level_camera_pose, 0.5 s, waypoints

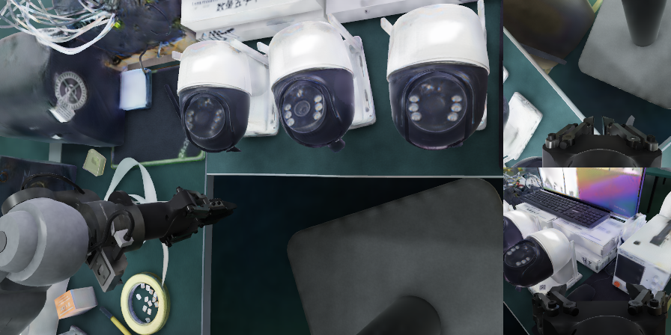R 125 504 129, -52 60 61, 76 1 65, 89. L -372 601 -14, 30 95 10, -71 29 -64, 14. Camera 693, -48 87 7, 87 49 0
R531626282448560561576501565089 L407650247530595510429529436014

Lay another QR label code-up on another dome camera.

L372648238496595468421477443015
